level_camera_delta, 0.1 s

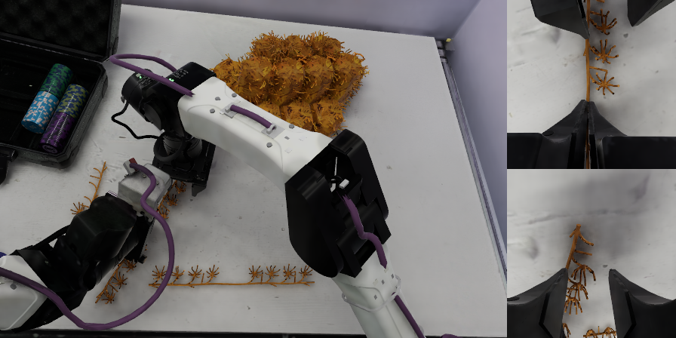R -34 688 336, 6 99 16, 98 -3 -18, 41. L -89 695 267, 36 56 75, 90 1 -44, 3. Camera 717, 11 87 48, 99 -13 0

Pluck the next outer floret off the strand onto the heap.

R498500503501500501496 L500500500500500500497
